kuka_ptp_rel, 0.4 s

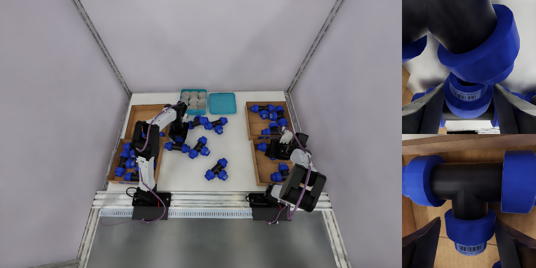R joints -28 75 34 -25 -26 -16, 243 -353 34, 53 24 -81, -1 -96 -29, 64. L joints -19 121 91 -60 0 -10, 342 179 32, -1 0 -100, -16 -99 0, 55. Camera -159 -4 981, 49 5 -87, 1 -100 -5

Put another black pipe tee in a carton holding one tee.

R: PTP_REL {A1 -0.41, A2 -3.19, A3 10.68, A4 -14.36, A5 -0.15, A6 -0.68}
R: GRIP(63.3)
L: PTP_REL {A1 0.06, A2 -3.20, A3 6.28, A4 -9.89, A5 0.09, A6 -0.25}
L: GRIP(14.2)
